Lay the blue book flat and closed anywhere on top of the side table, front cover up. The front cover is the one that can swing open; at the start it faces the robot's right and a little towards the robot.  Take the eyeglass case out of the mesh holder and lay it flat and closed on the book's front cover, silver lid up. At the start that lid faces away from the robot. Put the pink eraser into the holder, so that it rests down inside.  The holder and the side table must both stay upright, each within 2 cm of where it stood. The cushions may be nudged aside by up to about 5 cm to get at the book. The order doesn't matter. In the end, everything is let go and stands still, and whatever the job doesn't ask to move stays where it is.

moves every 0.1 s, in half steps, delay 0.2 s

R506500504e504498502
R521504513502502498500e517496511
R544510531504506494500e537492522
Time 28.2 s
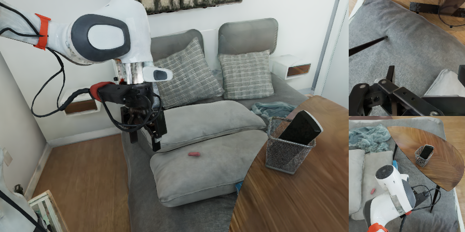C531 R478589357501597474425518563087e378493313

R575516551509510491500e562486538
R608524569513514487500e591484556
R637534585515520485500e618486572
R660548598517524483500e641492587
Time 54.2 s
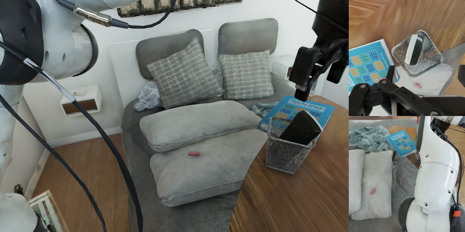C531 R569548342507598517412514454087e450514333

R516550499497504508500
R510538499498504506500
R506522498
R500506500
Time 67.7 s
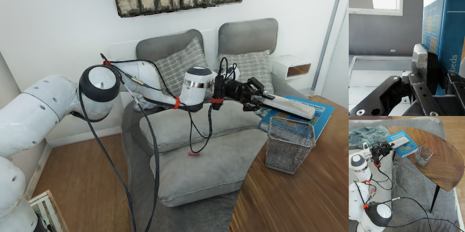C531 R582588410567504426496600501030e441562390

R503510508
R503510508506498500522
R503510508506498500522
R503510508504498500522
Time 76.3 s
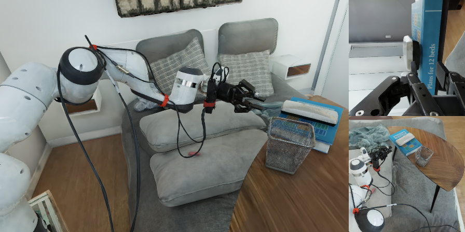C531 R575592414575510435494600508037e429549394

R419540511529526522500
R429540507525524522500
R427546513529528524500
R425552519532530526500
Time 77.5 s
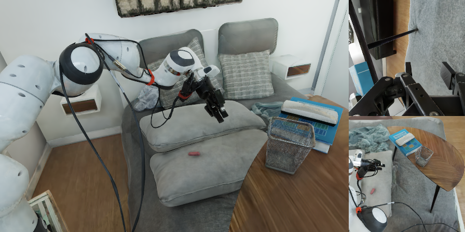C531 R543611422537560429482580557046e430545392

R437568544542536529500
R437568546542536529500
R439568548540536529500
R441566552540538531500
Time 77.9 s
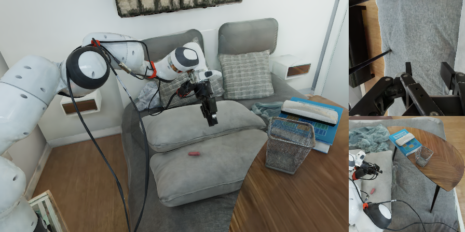C531 R534621427518577439484564575046e435546389

R442566554540538531500
R446566555540536531500
R450570555540536531500
R456576555542536529500
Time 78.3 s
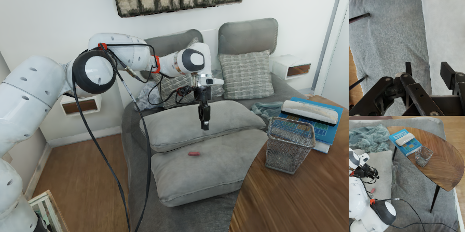C531 R526630434498589454492546589046e439546387

R466588554542534527500
R475594546538532527500
R480580535529526522500
R490572527523522520500
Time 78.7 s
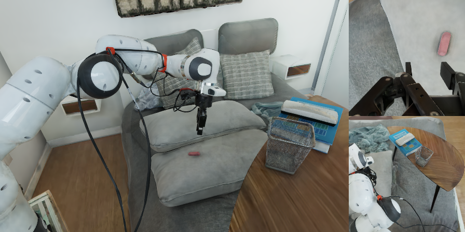C531 R521640441481595474502526596046e444547384

R496564524519518515500
R498558524517516513500
R501550522515514511500
R503544520513512511500
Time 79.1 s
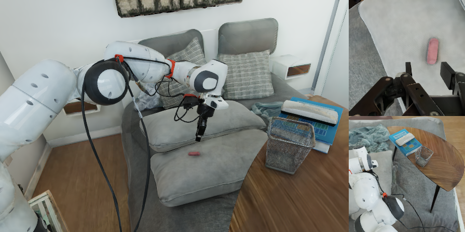C531 R520649443473595487510517598046e447550381

R503538520513510509500
R503534520511508509500
R503532520511508509500
R503532518511508509500
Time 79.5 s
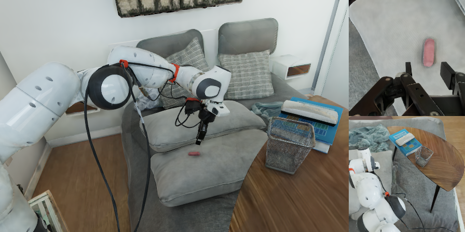C531 R520654444470595492514513598046e449552380

R505532518511508509500
R505528516510506507500
R505522516508504507500
R505518516508502507500
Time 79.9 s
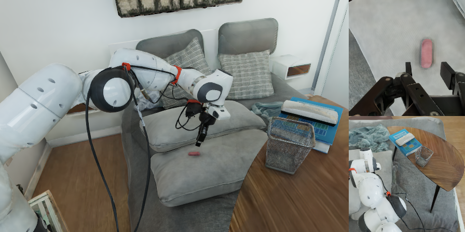C531 R520656445468595496516510598046e450554380

R503514516506502506500
R501514514506502506500
R501514512506502506500
R499510510504502506500
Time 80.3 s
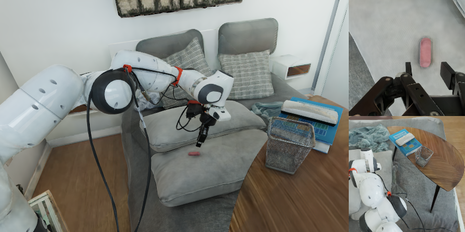C531 R521657446468595497517509598046e451555380

R501502508
R503494510
R503488508
R502488506
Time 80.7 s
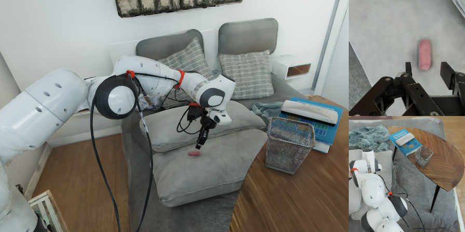C531 R520660446465594498518508598046e452559379

R500492502
hold
hold
R498502496
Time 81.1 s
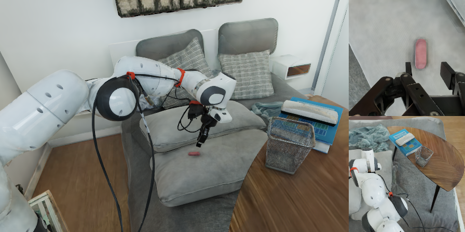C531 R521659447465594499517507598046e453560379

R498502496
R498502496
R498502496
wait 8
R496518502504502498500
R490538501506504498500
R488538503506504498500
R484540505506504500500
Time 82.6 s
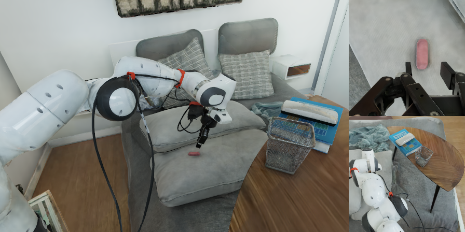C531 R521660447465594499518508598046e452560379

R484536507508502501500
R485532509508502501500
R490528507508500501500
R492524507508498501500
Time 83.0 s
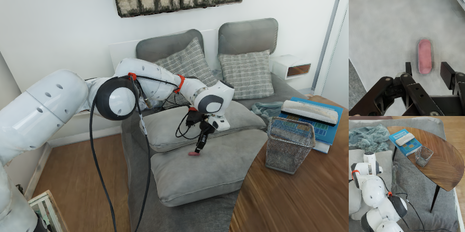C531 R519667446465594501521507597046e452559380

R495522510508498499500
R497516510506496498500
R497516510506496498500
R499518510506496498500
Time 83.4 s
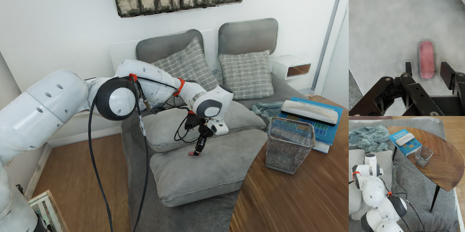C531 R518671446465594502523506597046e452559380

R499522510506496498500
R501522510506496498500
R501518510506496498500
R503514510506496498500
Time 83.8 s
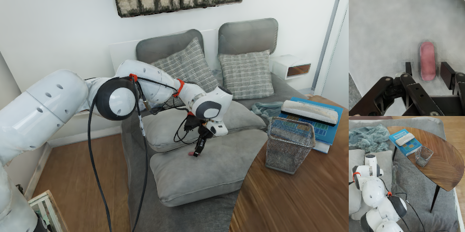C531 R517672446465594503523506597046e452559380

R503512510506496500500
R503510510506496500500
R503510510506496500460
R503508510506496498460
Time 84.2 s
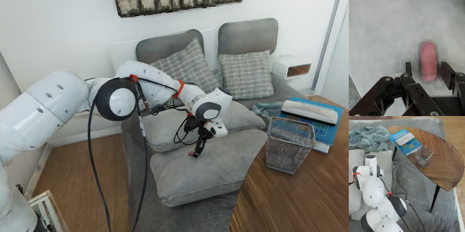C531 R517673446465594503523506597046e452560380

R505506508504496498460
R504504506502498500466
R504500504502500500475
R502502502500500500480
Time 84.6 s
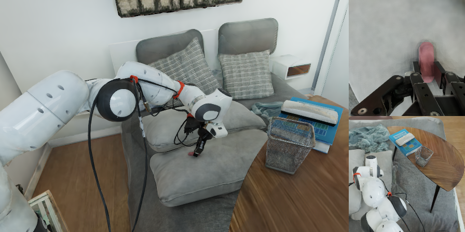C531 R517674447465594504521504598022e452560380

R502500502500500500480
R502500502500500500480
hold
hold
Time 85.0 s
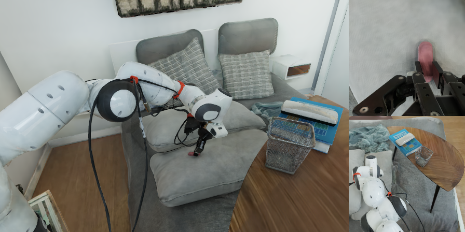C531 R517674447465594504521503598020e452561380

hold
hold
hold
hold
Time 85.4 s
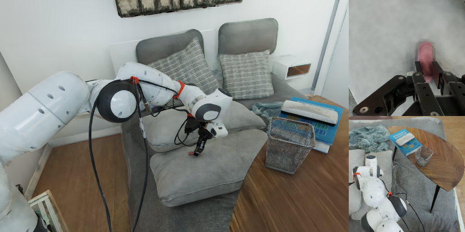C531 R518674448465594505521503598020e452561380

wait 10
R500460496
R502420494
R511382479500496496490
R519352461501494492490
R524342435501490488490
R521344415501486488490
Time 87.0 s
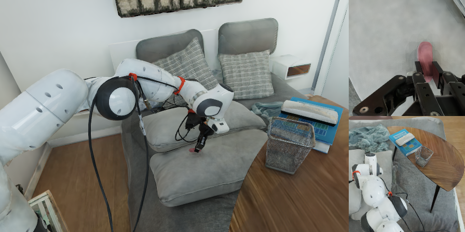C531 R520666448466594505521502598020e452557379

R518350403501482488490
R515356399501482488490
R511360398501482488490
R510362400501482486490
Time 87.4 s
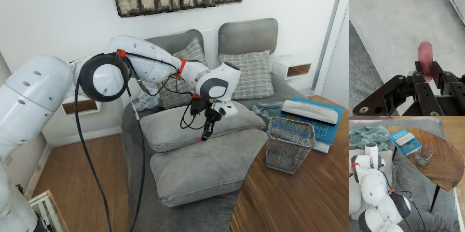C531 R527644440473596505516499599020e449542375

R508362402501480486490
R508362404501480486490
R510362406503480486490
R512364407503480486490
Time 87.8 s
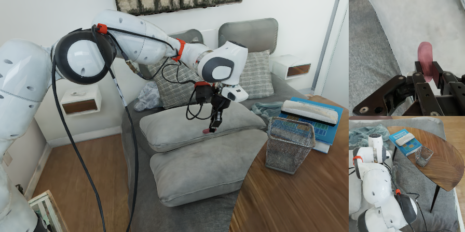C531 R534624428480598504508498600020e445528369

R512366407503480486490
R514368409503480486490
R514370411503480486490
R516370413503480486490
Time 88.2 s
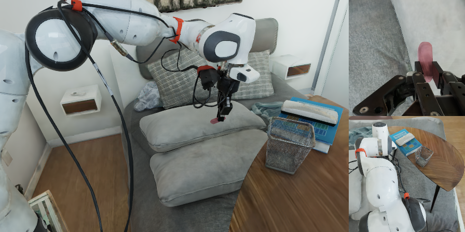C531 R540604416487599504500496600020e441518362

R518372413503480486490
R520372413503480486490
R528374410503480486490
R534378406503480484490
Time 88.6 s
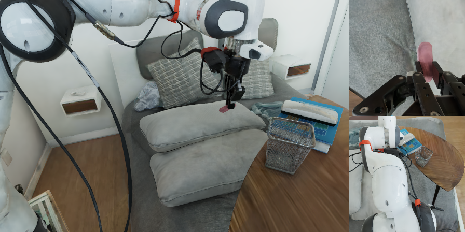C531 R545584404494600505492495600020e438511355

R538400408501480486490
R536422414501482486490
R535440420501482488490
R524464443499486492490
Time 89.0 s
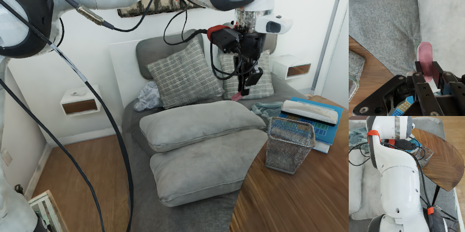C531 R551567391501600507484493599020e436507349

R526476440499486492490
R532484434499486490490
R539486420501486490490
R534488434501488490490
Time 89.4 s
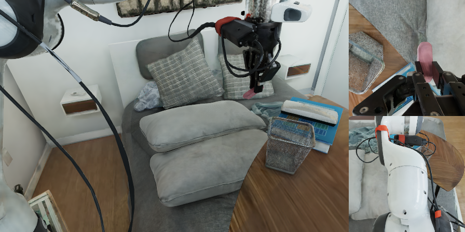C531 R555562381504600508479494598020e437507346

R540492432501488488490
R544496435503488488490
R548500433503488486490
R544502445505490488490e510500477
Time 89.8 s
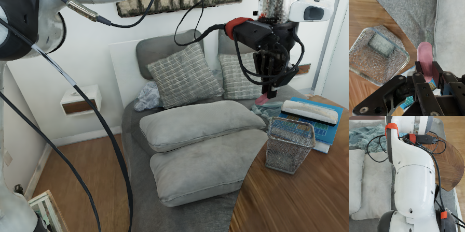C531 R560561370506600507475495597020e438507343

R541508453505492490490e513504479
R535510462505494492490
R534512468505494492490
R532510476502494494490
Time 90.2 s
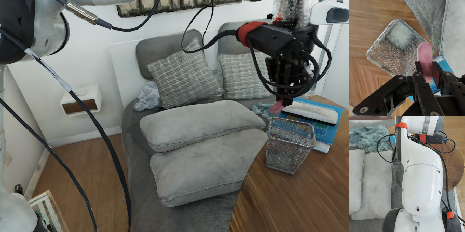C531 R565561359509599507472495596020e440507340

R529508484504494494490
R527504490504494494490
R524502494504494494490
R524500494505494492490
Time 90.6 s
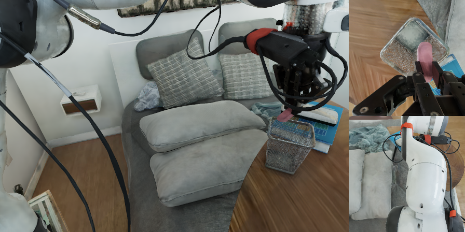C531 R567563354509599507472496596020e442508339

R522500493505494492490
R522502493505494492490
R520500497504494494490
R520498501504496494490
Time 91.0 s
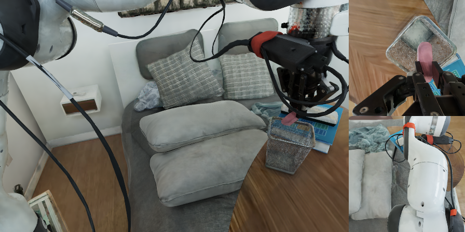C531 R569564352510599507471496596020e443509338

R518498505504496494490
R516496507504496494490
R514496507504496494490
R514496507504496494490
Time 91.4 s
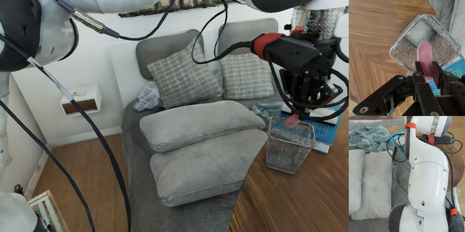C531 R570565351510599507471496596020e443509338

R512496505504496494490
R508498503
R504500502
hold
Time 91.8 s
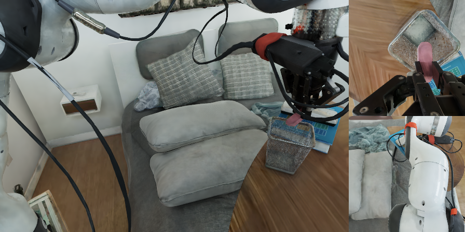C531 R571564351512599509470495595020e444509338

hold
hold
hold
R496502500
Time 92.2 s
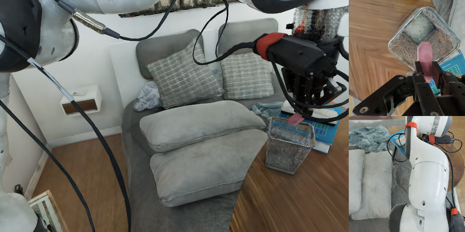C531 R572564352512599510469495595020e444509338

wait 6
R496498500
R496498500
R494514504500496500490
R490530507500494500490
R490550507500494500490
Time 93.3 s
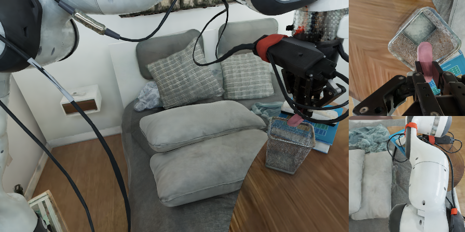C531 R572565352512599510469495595020e444509338

R488560507
R488566505
R488562503
R488544503
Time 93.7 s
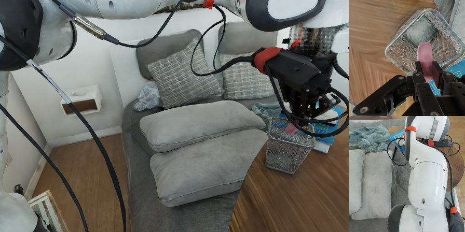C531 R571572352512599510467495594020e443509338

R488536501
R490528503
R490524503
R492522503
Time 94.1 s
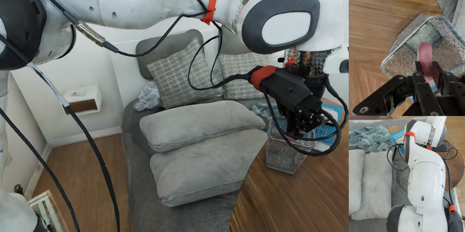C531 R571580353512599510467495594020e442509339

R494514502
R494512502
R496512502
R496514504
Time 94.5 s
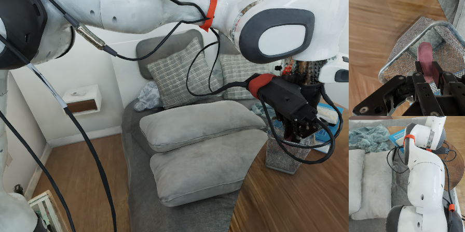C531 R570584353512599510467495594020e442508339

R496516504
R496510504
R496504504
hold
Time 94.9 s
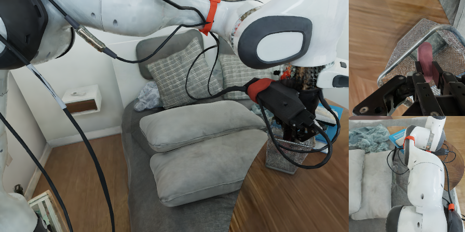C531 R570587353512599510467495594020e442508339

R498496502
R498496502
R498496502
R498496502
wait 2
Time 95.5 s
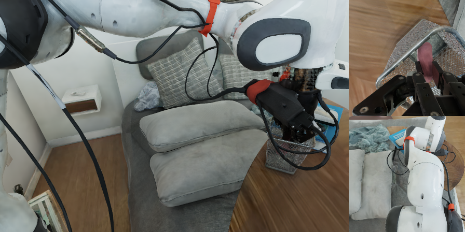C531 R570587353512599510467495594020e442508339

R500500500500500500514
R500502498498500500508
R500502498498500500508
hold
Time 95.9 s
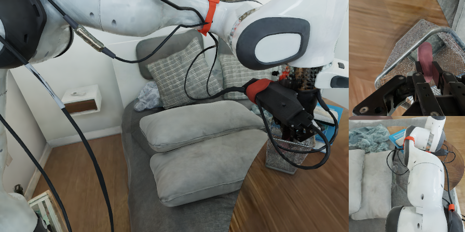C531 R569587353512599510466494594023e442508339

hold
hold
hold
hold
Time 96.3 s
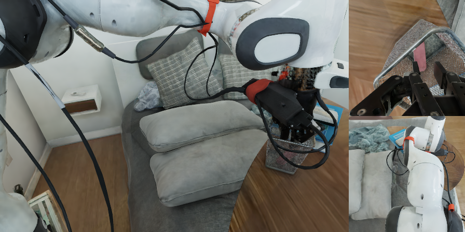C531 R569587353512599510466495594027e442508339

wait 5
R502468498
R504438496
R504408496
R500388496
R488386493
R477390490
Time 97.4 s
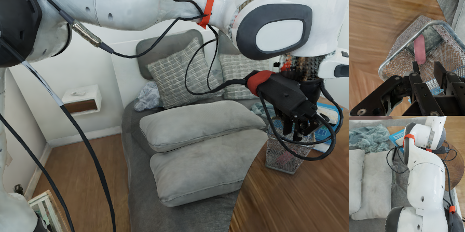C531 R570580353514599510466495594027e441507338

R465400488500502506540
R457404485500504506540
R467432490500504506540
R478460493498504504540
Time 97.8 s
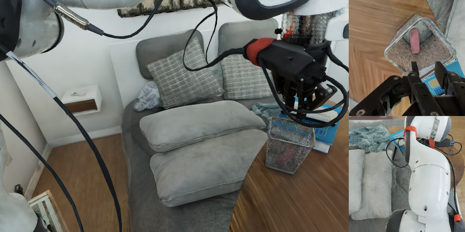C531 R567564352514598511464495593034e438505337

R490484497498504504540
R496500500498506506532
R496504502498506506523
R498504502498504506515
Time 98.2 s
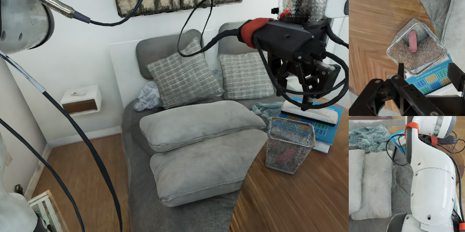C531 R564556351514598511464495593068e435503335

R502502502498504504506
R504500502
R506498502
R506496502
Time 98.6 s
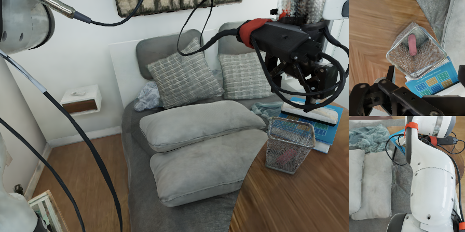C531 R563557350512599510466494594087e435503335

R504496500
hold
hold
hold
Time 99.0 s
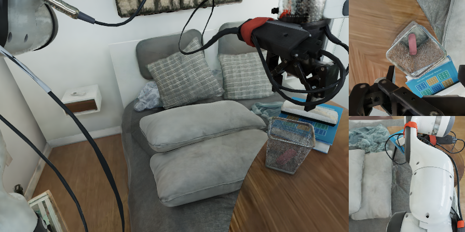C531 R563557351512599509467495594087e436504336

hold
hold
hold
hold
